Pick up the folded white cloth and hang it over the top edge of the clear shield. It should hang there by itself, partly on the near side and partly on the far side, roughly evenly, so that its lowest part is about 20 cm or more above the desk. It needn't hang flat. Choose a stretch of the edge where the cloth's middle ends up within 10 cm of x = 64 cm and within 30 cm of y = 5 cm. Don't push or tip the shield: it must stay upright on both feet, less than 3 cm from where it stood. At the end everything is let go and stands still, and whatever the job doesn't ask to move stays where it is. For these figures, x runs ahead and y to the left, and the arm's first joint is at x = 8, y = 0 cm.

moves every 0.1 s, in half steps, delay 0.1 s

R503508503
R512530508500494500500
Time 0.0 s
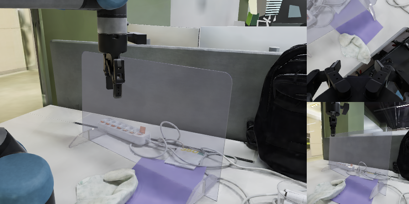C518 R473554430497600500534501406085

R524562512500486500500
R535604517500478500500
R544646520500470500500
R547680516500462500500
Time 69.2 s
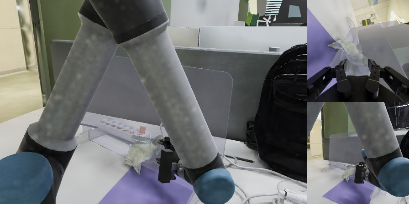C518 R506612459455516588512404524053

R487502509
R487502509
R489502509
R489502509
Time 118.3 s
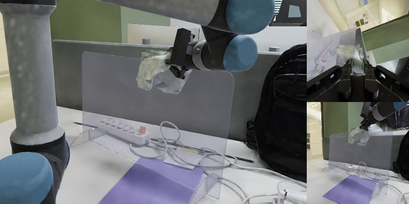C518 R514532460455515588524407528025

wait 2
R498492499
R497484497
R489482491
R486484485504498498490
R487488484
R486496483
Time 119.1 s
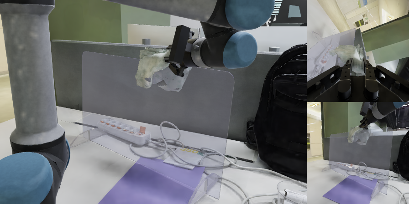C518 R512530459454514588524407528025

R487502481504498495490
R489508482
R489514485504498495490
R492518488
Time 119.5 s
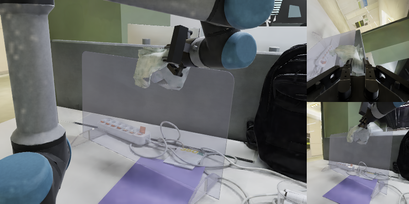C518 R511530457454514588522406526025

R492520491
R494520492504498498490
R495518493
R497518495
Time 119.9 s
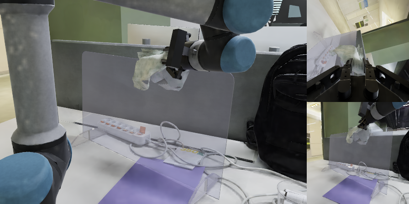C518 R510531456453513587521405525025

R498518496
R498518496
R500518497502500501490
R500518497
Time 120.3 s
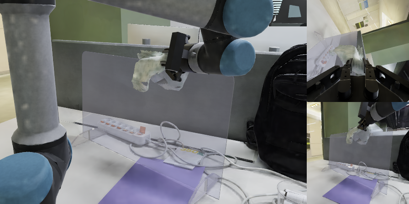C518 R510532456453513587520405524025

R500518497503500500490
R500516497
R500514497
R500514497
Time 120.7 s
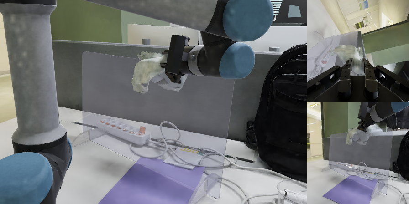C518 R509534455453512587519405524025

R500514497
R500514497
R500514497
R501512498
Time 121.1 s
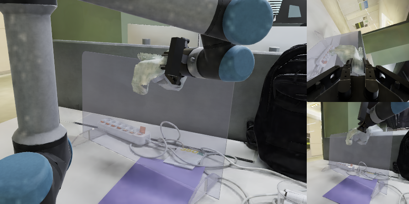C518 R509535455453512587519405523025

R501512498
R501510498
R501510498
R500510497
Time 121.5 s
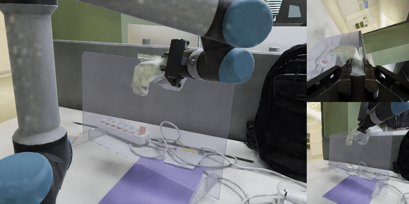C518 R509536455453512587519405523025

R500508497
R501508498
R500506500
R500504500
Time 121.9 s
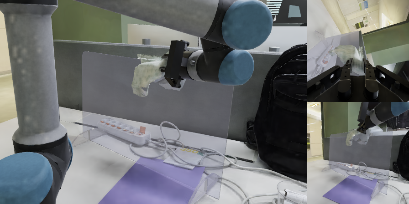C518 R509537455453512587519405523025

hold
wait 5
R500502497
R498504496501500498490
R498506496
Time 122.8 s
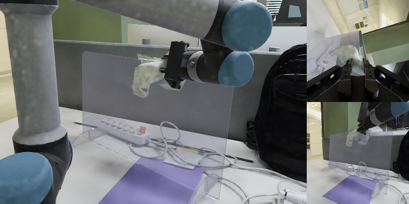C518 R509537455453512587520405523025

R497504497
R495504496
R495504496503500497490
R495504496
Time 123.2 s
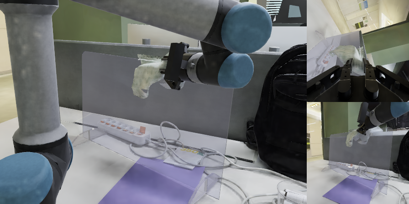C518 R509538454453511588520405523025

R495504496
R495504496
R495504496
R495504496503500497490
